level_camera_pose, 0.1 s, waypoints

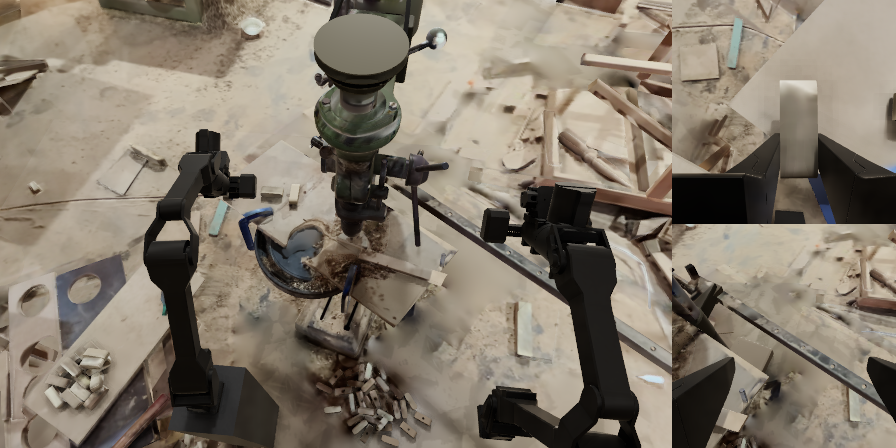R 376 704 430, 6 67 74, 100 0 -8, 86. L -291 936 651, 1 93 38, 100 0 -1, 19. Camera 979, 1 86 51, 100 -1 0
R594676358506567574600500492086 L427734413501593538600500499019

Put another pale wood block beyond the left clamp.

R594676357506567574600500492086 L440736417503593538600500491000
